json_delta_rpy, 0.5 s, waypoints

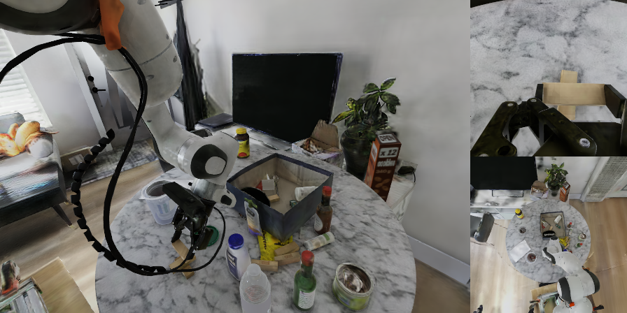R 367 9 76, -59 11 -80, 13 99 4, 74. Camera 158 -406 587, 66 58 -47, 62 -78 -8

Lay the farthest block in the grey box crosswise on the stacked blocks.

{"arm": {"position": {"x": -9.7, "y": -3.6, "z": 2.9}, "rotation": {"roll": -0.7, "pitch": 0.8, "yaw": 0.5}, "grip": 0.38}}
